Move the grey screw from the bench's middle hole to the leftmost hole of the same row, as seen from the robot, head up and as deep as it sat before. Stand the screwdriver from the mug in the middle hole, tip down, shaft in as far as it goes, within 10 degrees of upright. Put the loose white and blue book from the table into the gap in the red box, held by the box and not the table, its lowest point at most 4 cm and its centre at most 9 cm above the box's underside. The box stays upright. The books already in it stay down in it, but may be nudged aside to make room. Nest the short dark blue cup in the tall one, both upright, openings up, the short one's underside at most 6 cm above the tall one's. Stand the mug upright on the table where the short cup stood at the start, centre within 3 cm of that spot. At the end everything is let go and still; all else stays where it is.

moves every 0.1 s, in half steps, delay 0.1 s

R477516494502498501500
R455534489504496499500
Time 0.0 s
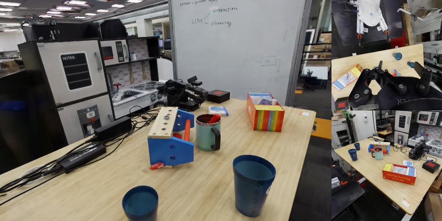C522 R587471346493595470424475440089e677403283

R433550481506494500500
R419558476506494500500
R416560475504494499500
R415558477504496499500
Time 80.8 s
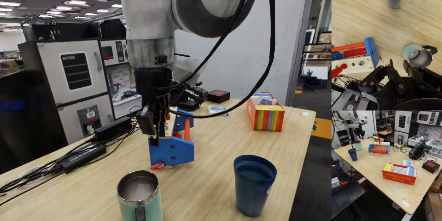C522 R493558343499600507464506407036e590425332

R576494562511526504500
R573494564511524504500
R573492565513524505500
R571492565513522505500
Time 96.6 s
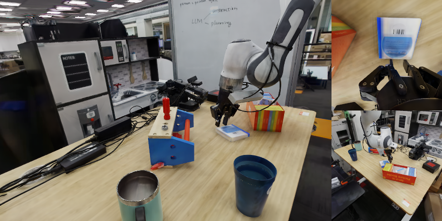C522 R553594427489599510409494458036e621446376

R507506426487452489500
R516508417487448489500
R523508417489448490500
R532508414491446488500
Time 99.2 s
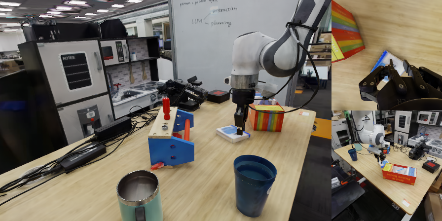C522 R565589404501600496442497418036e627435372

R460494577507546498500
R460502579507548498500
R458512583504548499500
R458520585504550499500
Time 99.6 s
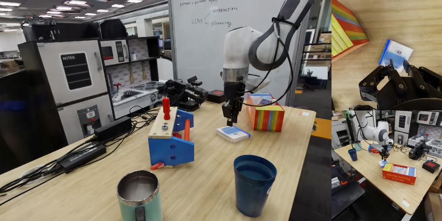C522 R559586414501600498426499433036e625436372

R458526585504548499500
R462528580504544499500
R469528563504536499500
R478538550503526499500
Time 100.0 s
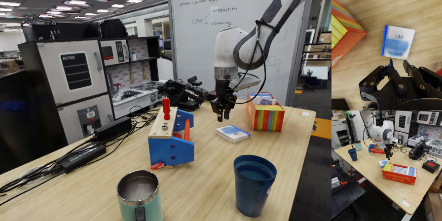C522 R553586424500600499414499449036e621441374

R486544540503520499500
R490546535503516497500
R495538528503512497500
R497536520503508497500
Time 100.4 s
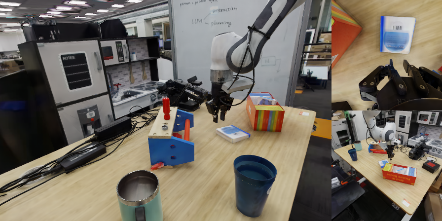C522 R551590428499600499411499454036e619446375

R499532515503508497500
R502532513503506497500
R502534511503506497500
R502534511503506499500
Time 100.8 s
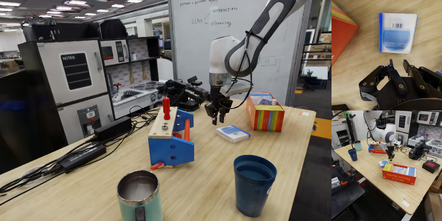C522 R551593428500600499411499455036e618448376

R502534513503506499500
R502528513504506499500
R501522515504506499500
R501518515504504499500
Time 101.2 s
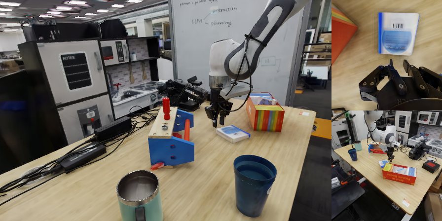C522 R551595428500600498411500455036e618450376

R501514515504504499500
R501514515504504499500
R501514515504504499500
R500514513504504499500
